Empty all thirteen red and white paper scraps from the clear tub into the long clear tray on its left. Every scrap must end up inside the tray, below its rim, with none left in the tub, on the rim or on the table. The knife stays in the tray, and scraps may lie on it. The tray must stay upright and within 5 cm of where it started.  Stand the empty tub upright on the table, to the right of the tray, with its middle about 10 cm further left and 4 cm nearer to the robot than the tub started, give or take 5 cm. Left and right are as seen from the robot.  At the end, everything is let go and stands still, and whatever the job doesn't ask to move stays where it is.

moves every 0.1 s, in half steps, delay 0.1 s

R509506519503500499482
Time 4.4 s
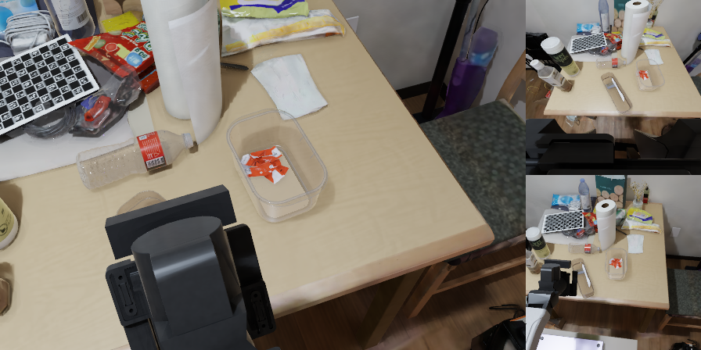C555 R483624298474569567593499537073

R515512538504498500482
R524528557505498498492
R528548568502496496508
R522558557496494494500
R519570553494492495500
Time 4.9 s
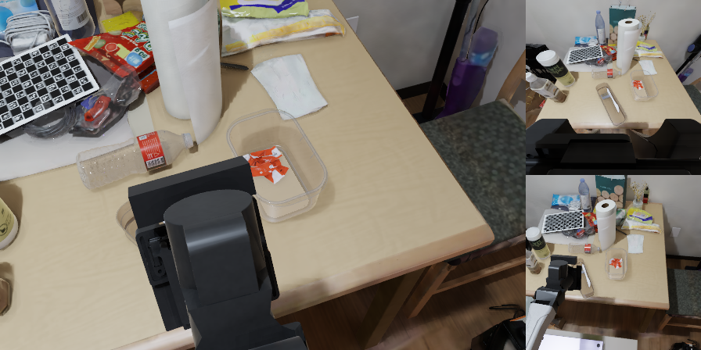C555 R486623308474562574594497535056

R520572558495490496500
R523580564495492496500
R517578539491492496500
R514580537491492496500
R513580548493492497500
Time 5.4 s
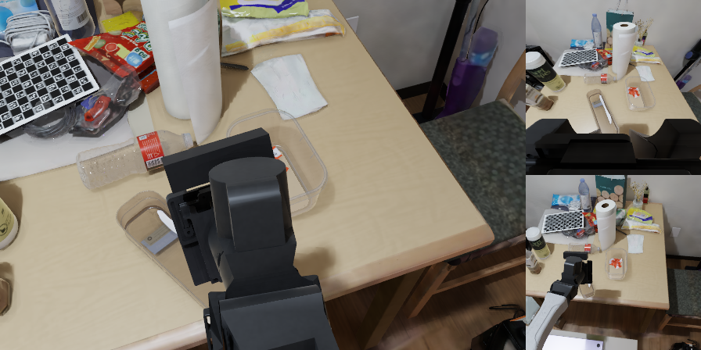C555 R490628322473557577593494537056

R517590559493494497500
R515584540489494495500
R513572543493494497500
R512562554499494497500
R515568568501496498500
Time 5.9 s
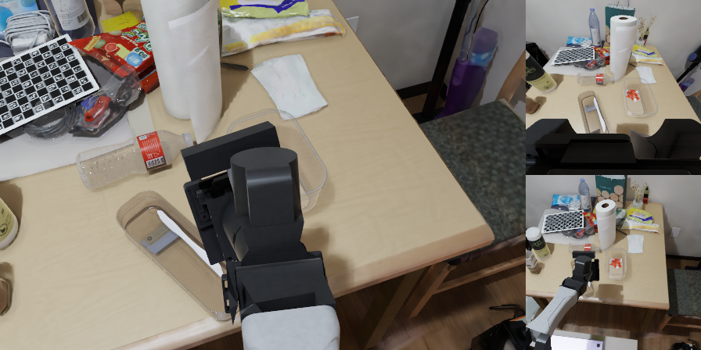C555 R492638333472556578592492538056

R513560548
R510560549497496497500
R510556560503494499500
R512560569503494497500
R511564547
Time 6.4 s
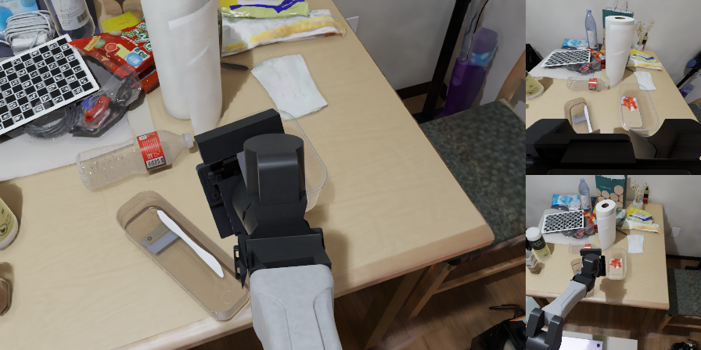C555 R494645346472552581592489539056

R508562539496496498500
R504552539501496498500
R505548537
R506552529498496499500
R507548523
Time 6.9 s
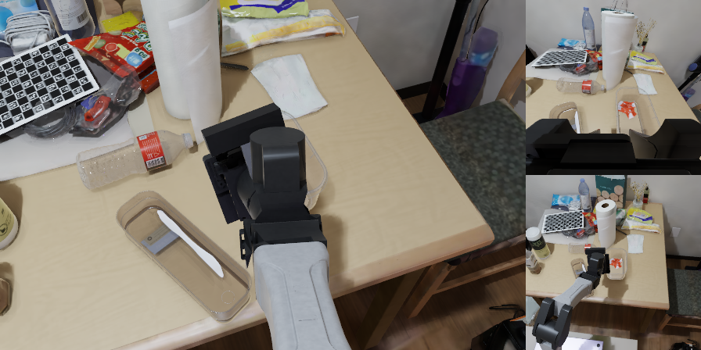C555 R494651355471550582591487540056

R507546519
R505542518496498498500
R505540518
R506542516
R506544516496498498500
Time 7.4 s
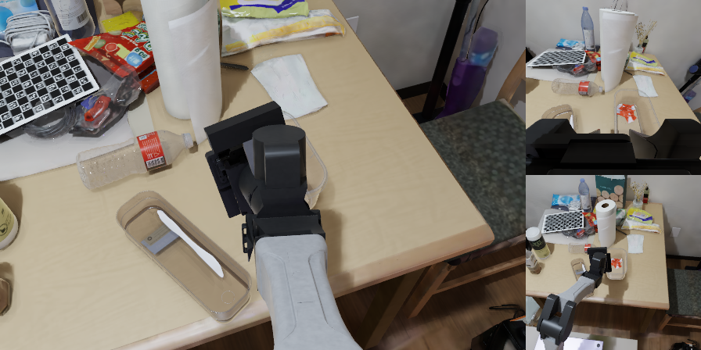C555 R495653359471548583591487540056

R506542511
R506540505494498499500
R506538501494498499500
R506534501494498499500
R506534501494498499500
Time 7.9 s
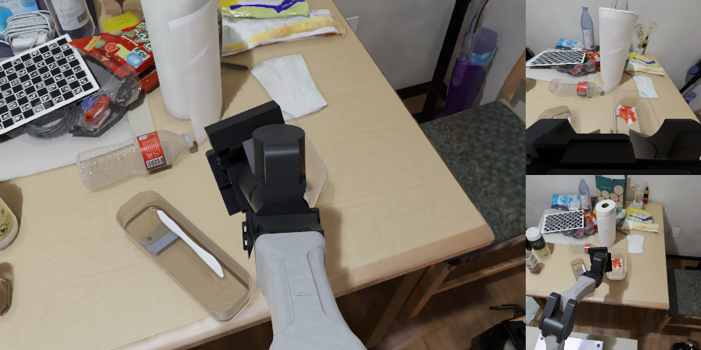C555 R495654361470547583590486540056

R506536501494498499500
R505532498494498499500
R503522499
R498508499
R498502499
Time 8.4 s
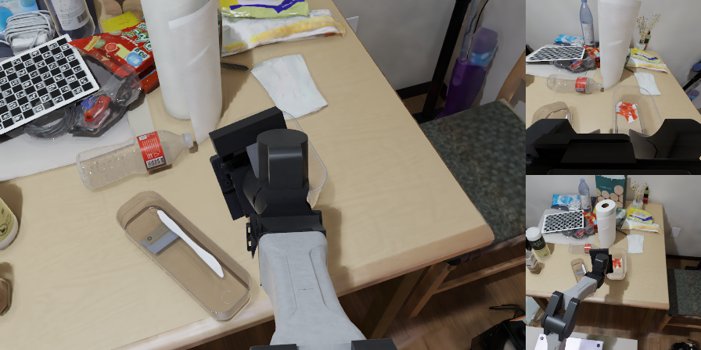C555 R496659361470550581590487541056

hold
hold
R492510518500502500490
R484518539500502500490
R479530550500502500488
R483534545498504499494
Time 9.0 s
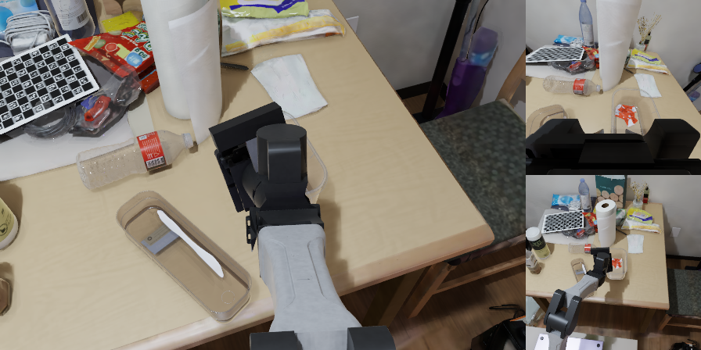C555 R495660365469549582590487542041

R481532535498502499495
R478524529498502499505
R477518522
R478512514
R481514509497502501491
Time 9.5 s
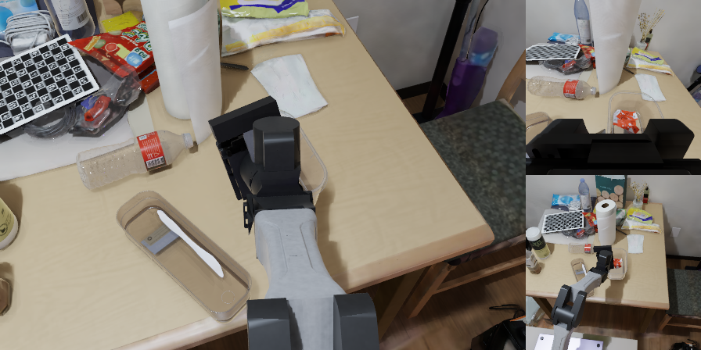C555 R494666373470549582590486542035

R481516507497504501491
R481520507
R482520509
R482518509
R482512509
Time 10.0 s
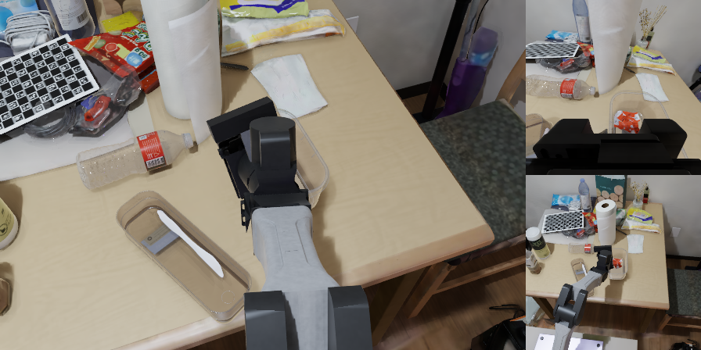C555 R493669375470549582590486541027

R482508505
R481504502
R483502499
R483502499
R483502499
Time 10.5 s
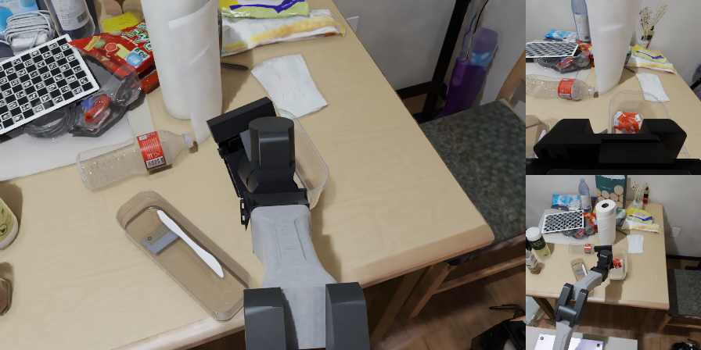C555 R493670376470549582590486541027

R485502500
R491502500
hold
R504502500
hold
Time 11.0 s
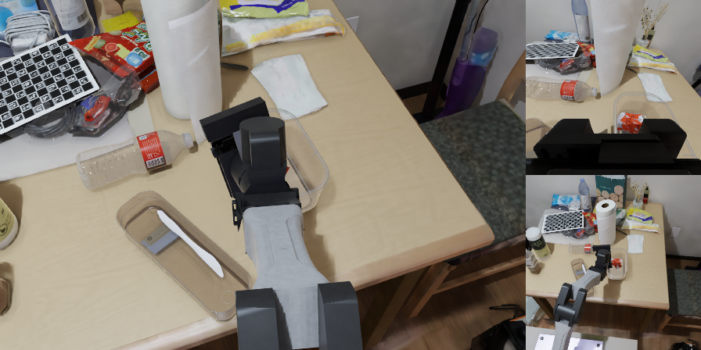C555 R491670376471549582591487540027

hold
R503500499500500500473
R503500499500500500473
R503500499500500500487
hold
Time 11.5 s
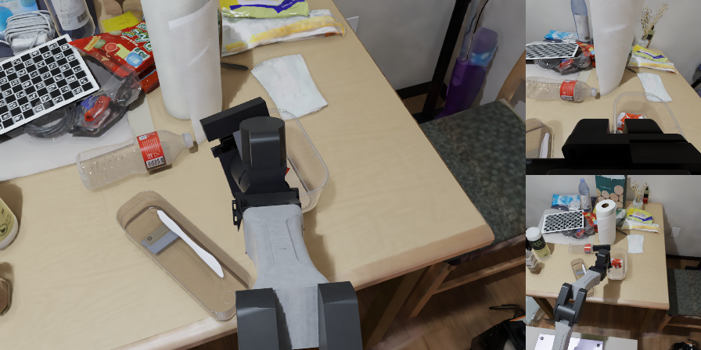C555 R491670376471549582591487540001

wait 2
R502486501503500499499
R501472503504500500499
R502444505509500500499
R501418507514500502499
R501388507519500502499
R501358507525500503499
R501362507525500503499
R501376507523500502499
R502402505517500501499
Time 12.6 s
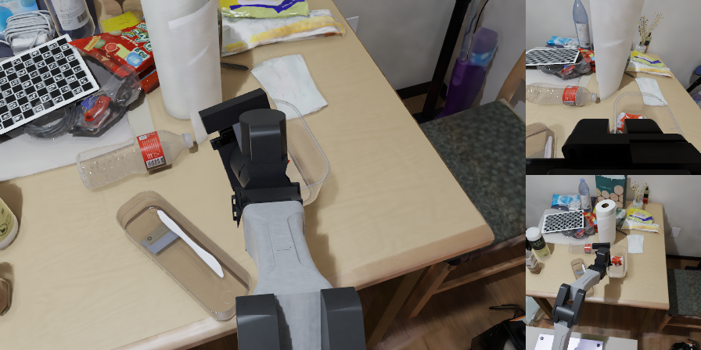C555 R491663376471546584591486539001

R503422503515500500499
R503426503515500500499
R501426503513500500499
R501430503513500500499
R501442503511500501499
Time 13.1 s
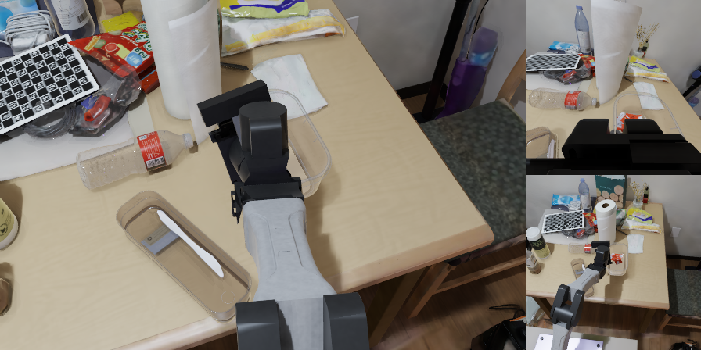C555 R491658377471543585591485539001

R502468501506500501499
R500494500
R500512500
R500514500
R500514500
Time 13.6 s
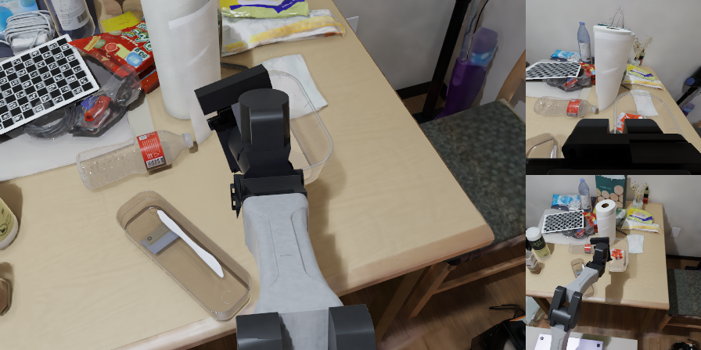C555 R491650377470539587591484538001

R500512500
R500514500
R500512500
R500512500
R500512500
R500512500
R495500491494498504499
R491486485487496509499
R481462469480494519499
R469422466481492527499
R458384457484492534499
R452356447486492540499
R461364464498494532499
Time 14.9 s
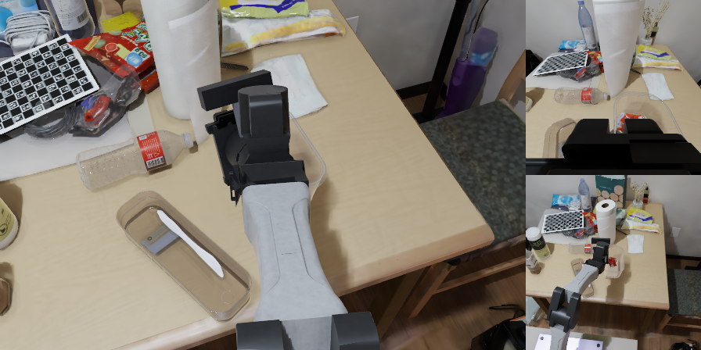C555 R487653368464556575591503542001

R458376463499494530499
R456400449490494531499
R457422445484494530499
R452422442485494533499
R446418435487492534499
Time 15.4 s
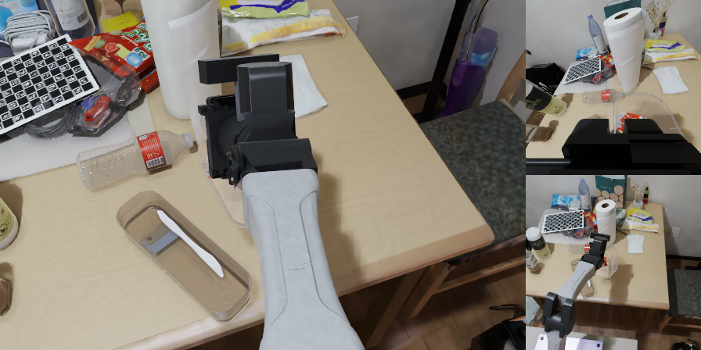C555 R482641359454557568588523541001

R448418436488492532499
R441424427485490533499
R436440415478490534499
R439460421477490531499
R439466417471488533499
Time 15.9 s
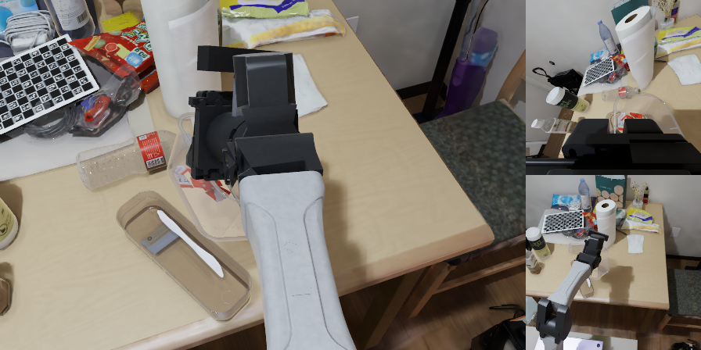C555 R475631349443554561582542539001

R440468411468488536499
R451470425473490529499
R449468424471490533499
R447468418470488537499
R449480415464488540499
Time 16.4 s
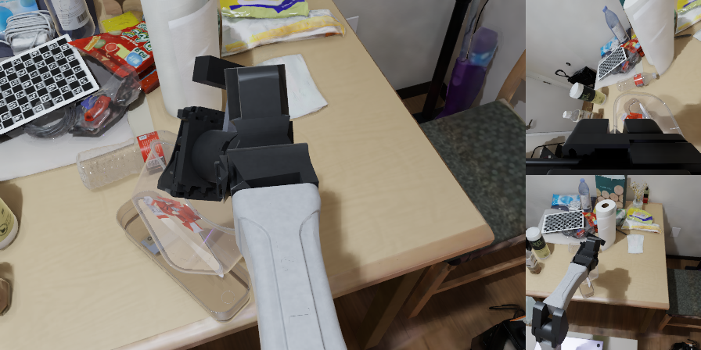C555 R468629338432553550572561533001

R451488420462486544499
R462500434461486546499
R471510443459486545499
R490512460457486546499
R505518476455486545499
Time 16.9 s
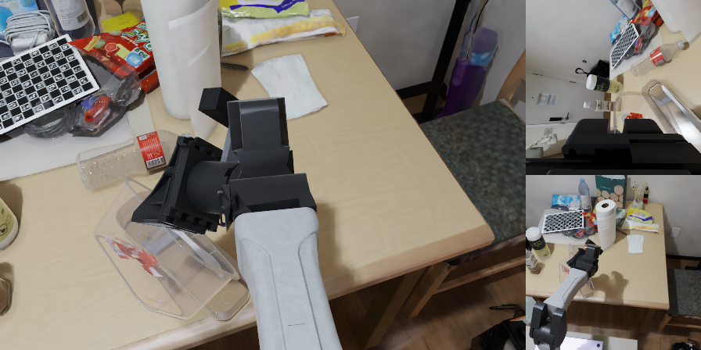C555 R461631328417543535553582523001

R522524501450494545499
R526528514447498544499
R526516521448502542499
R524500524450504541499
R525490527450506541499
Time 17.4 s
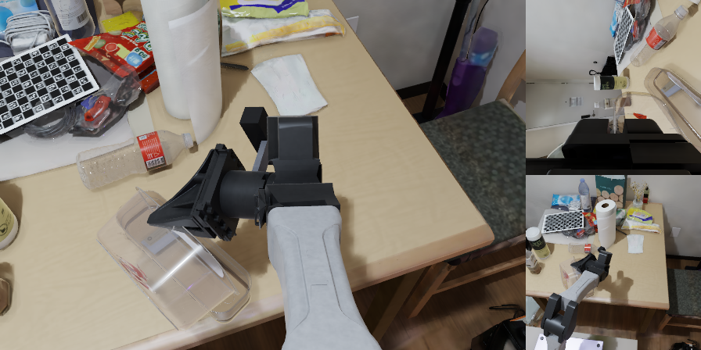C555 R466637332408530527531595501001

R529490529450506541499
R529496527447506539499
R531508523443506538499
R528518520441506537499
R528526515438504535499
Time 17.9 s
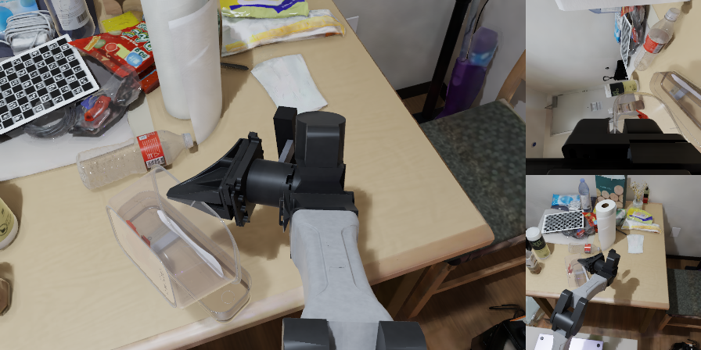C555 R471635340406514531510599487001

R521532503441502528499
R519538502443500524499
R518534504451500521499
R520534505455502521499
R517534501461500517499
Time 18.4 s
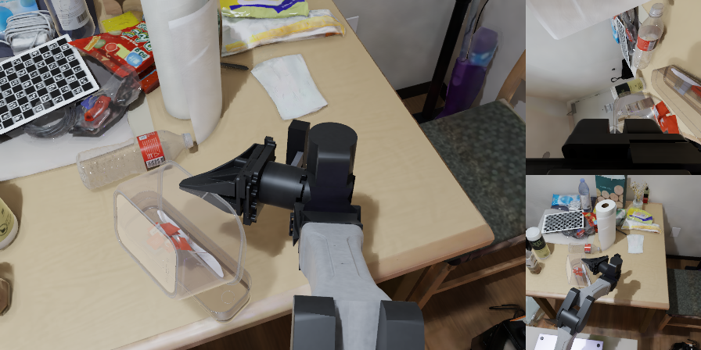C555 R475636343405506532496595470001

R517536501459500516499
R516538503462500515499
R516538503462502515499
R517540506462502515499
R516540503465502513499
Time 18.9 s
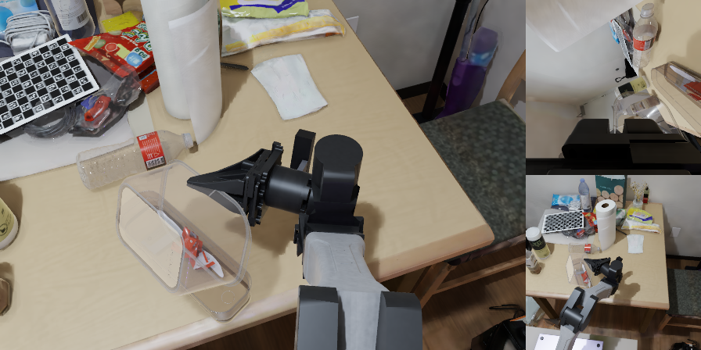C555 R477638345406501534488592462001

R513538501469500510499
R509534500475500506499
R507532499480498504499
R507530499483498503499
R507532499483498503499
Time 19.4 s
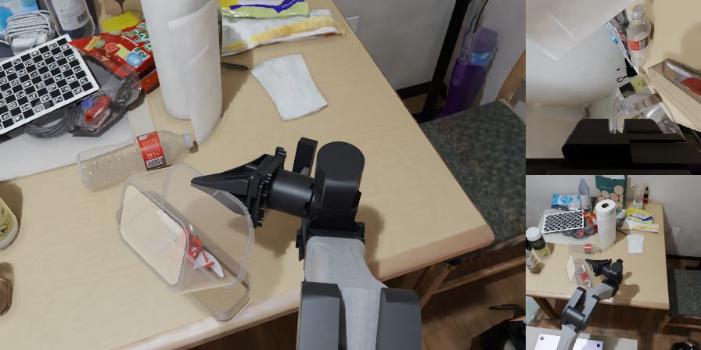C555 R478639345406501534484588455001

R507526499485500504499
R503516497490500502499
R502506496
hold
hold
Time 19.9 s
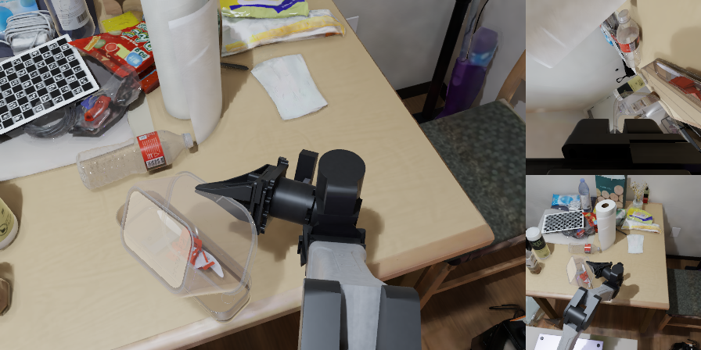C555 R478643345406502534483584449001

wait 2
R499478502509500500499
R499456502519498498499
R499432506529498489499
R499408511541496484499
R499396513562494471499
R498382508579492464499
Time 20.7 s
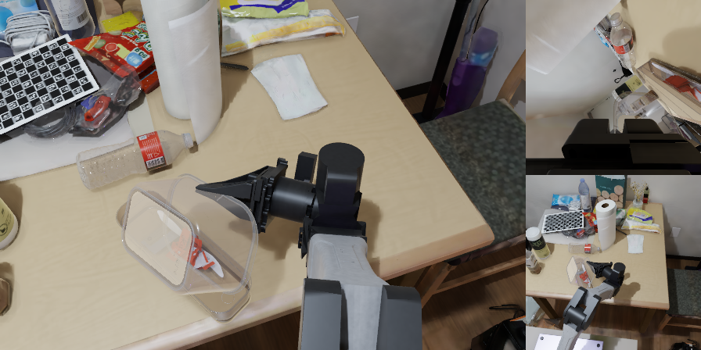C555 R478643347406506532486581443001

R500386504592490459499
R500400504598490455499
R500422509596490454499
R500436515594490453499
R500454520590490453499
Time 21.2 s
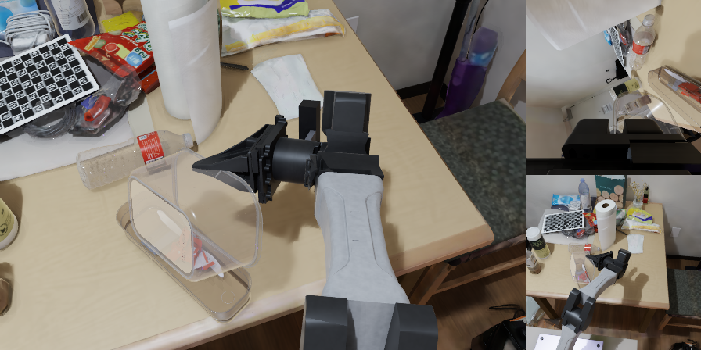C555 R479630347406517528507594466001

R500482524581490454499
R500512529570492453499
R499528530563492454499
R495528529559490453499
R490520526559488454499
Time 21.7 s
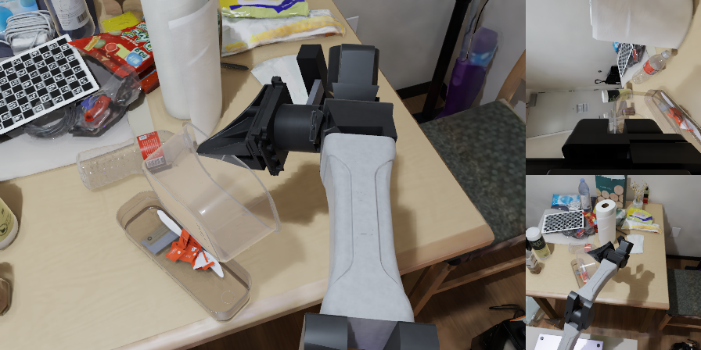C555 R481626350410530532532595501001

R487518527562486456499
R486518525562486456499
R488524521557488458499
R491526520555488457499
R491520514553490456499
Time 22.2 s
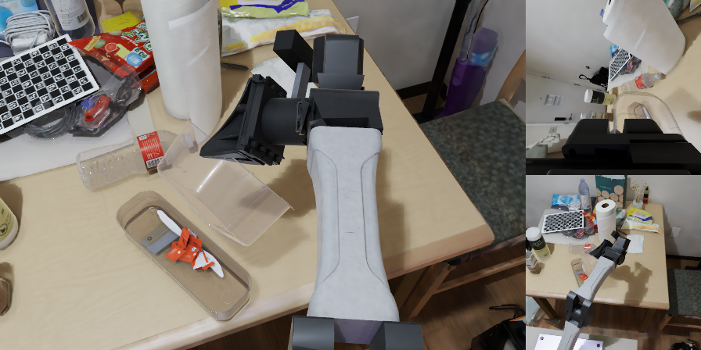C555 R481633354416541536551581529001

R490496513560488457499
R490478511564488457499
R490472508564488457499
R491478509561488458499
R491488509559488459499
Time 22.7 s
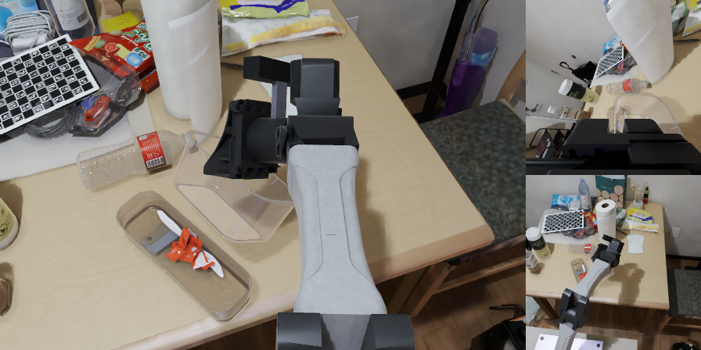C555 R480644356424549543565557551001

R493498510557488458499
R494502508555490457499
R493500510556490455499
R492496512558490456499
R494494513558490456499
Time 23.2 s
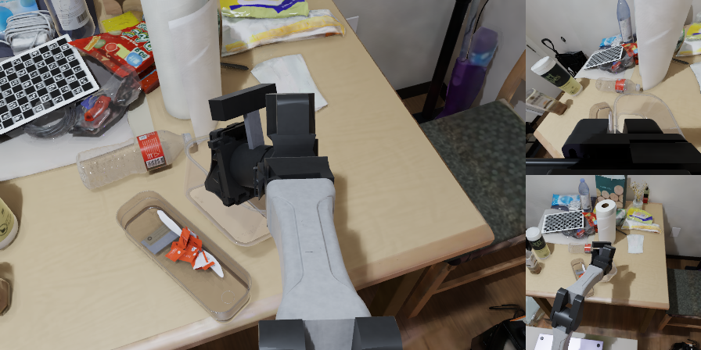C555 R479655356432552552570526566001

R495496511558490456499
R496502509547492465499
R494502508536494475499
R493496510528496482499
R491488514525496485499
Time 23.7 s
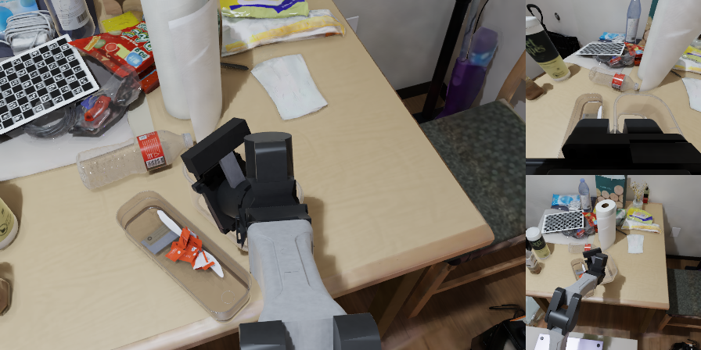C555 R479666355438552559569499572001

R490488511518496489499
R487492509516496490499
R488496508513496491499
R486500507512498492499
R486504507510498493499
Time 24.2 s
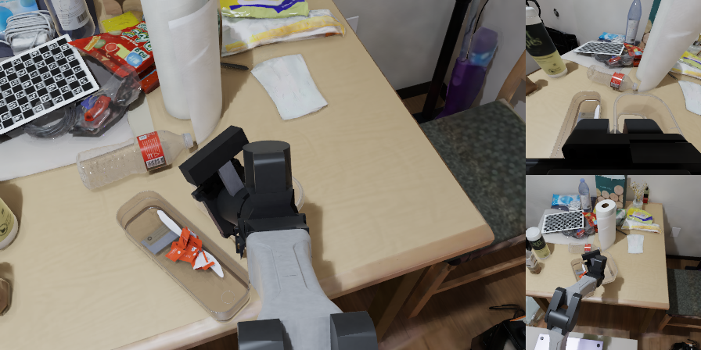C555 R479668356440550562569493573001

R486508507510498493499
R486512507508496493499
R485514504505498494499
R486510502505498494499
R488510503505498494499
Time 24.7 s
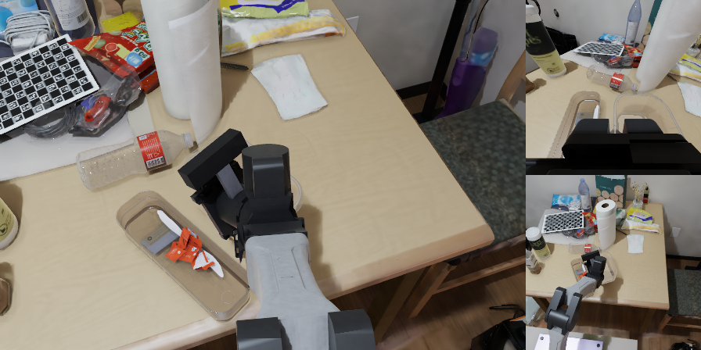C555 R479668356440549563568491572001

R488510503505498494499
R486510502505496494499
R488510501505496494499
R489508499503498495499
R494506499
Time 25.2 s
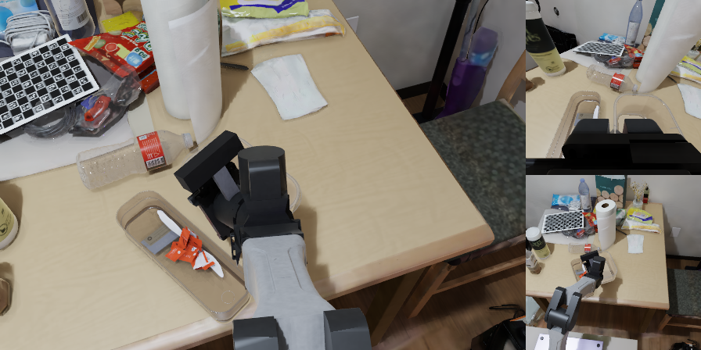C555 R478669356440549564568489573001

R496504500
hold
hold
R500502500500500500518
R500502500499500502518
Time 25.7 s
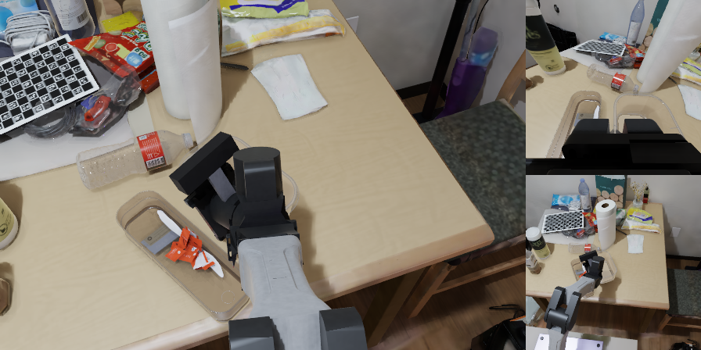C555 R477669356441549564567487573002

R500500500499500502516
hold
R500494500
R500494500
R500494500
R501478503504500502500
R500462504508500502500
R499432506512500503500
R498402508518500504500
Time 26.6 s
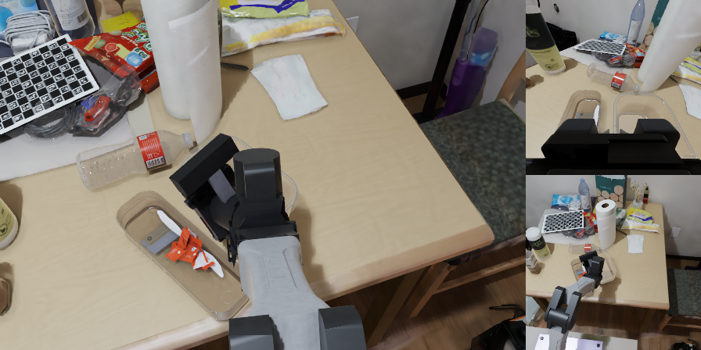C555 R477670356441549563567487573020

R511378494514500504513
R526360477510500502513
R544368463508500502528
R556390460508500502518
R563418459506500501510
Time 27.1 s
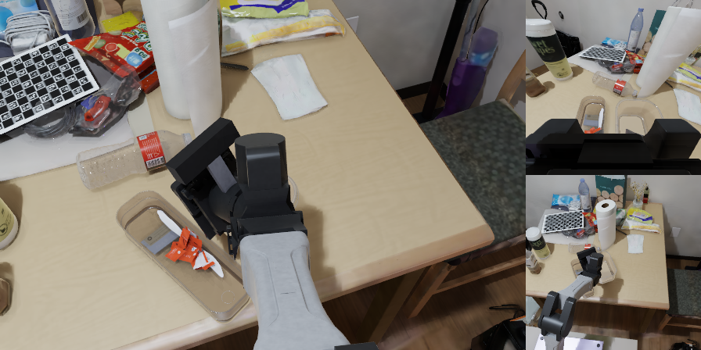C555 R478657351440549563567488573050

R557442462504500500517
R542448467505498498521
R533446471507496499510
R530442479509498500500
R528444482511498501500
